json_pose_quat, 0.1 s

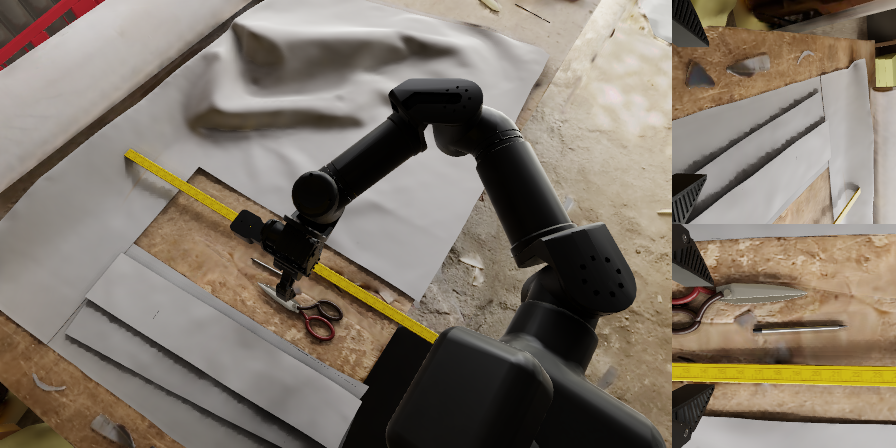R 392 -120 99, -1 0 -100, 4 -100 0, 90. L 370 335 127, 78 -23 -59, -26 -97 3, 108. Camera 190 51 1034, 21 -31 -93, -84 -55 0
{"right": {"position": [0.392, -0.120, 0.099], "rotation": [0.001, 1.000, 0.019, -0.003], "gripper": 0.090}, "left": {"position": [0.370, 0.335, 0.127], "rotation": [0.072, 0.884, -0.109, 0.448], "gripper": 0.108}}

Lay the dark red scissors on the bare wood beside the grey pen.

{"right": {"position": [0.399, -0.168, 0.134], "rotation": [0.002, 1.000, 0.018, 0.000], "gripper": 0.108}}
